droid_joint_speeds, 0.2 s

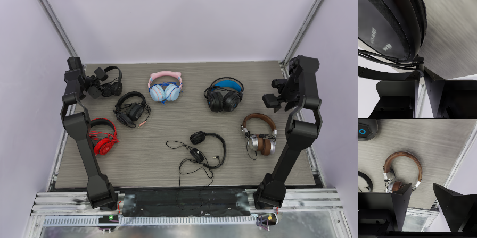R joints -16 118 109 -87 2 -25, 352 -414 139, -12 0 -99, 16 -99 -2, 45. L joints 18 142 119 -37 12 157, 578 460 42, 53 -4 -85, -52 78 -36, 5. Camera -171 9 960, 51 2 -86, 0 -100 -2

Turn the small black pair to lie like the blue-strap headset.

[0.00, 0.00, 0.00, 0.00, 0.00, 0.00, 0.48, 0.10, 0.25, 0.45, -0.37, 0.35, 0.67, 1.00]
